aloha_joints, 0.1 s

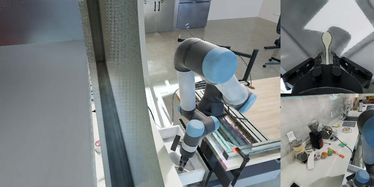R joints -160 -43 148 -201 -92 58, 268 230 -137, 10 0 -100, -62 -78 -7, 33. Camera 631 762 774, -19 -79 -58, -97 24 0
[-2.801, -0.754, 2.589, -3.503, -1.603, 1.015, 0.39]

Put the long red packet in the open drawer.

[-2.801, -0.774, 2.590, -3.483, -1.603, 1.015, 0.56]
